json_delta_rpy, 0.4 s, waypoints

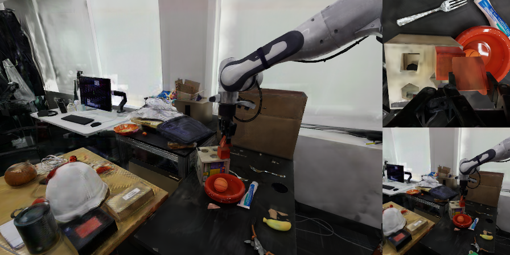R 735 -50 237, -12 5 -99, -88 46 13, 41. Camera 325 528 564, 70 -62 -36, -66 -75 1

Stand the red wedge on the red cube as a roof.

{"arm": {"position": {"x": 13.7, "y": -5.9, "z": 4.8}, "rotation": {"roll": 0.7, "pitch": 0.7, "yaw": -2.8}, "grip": 0.01}}
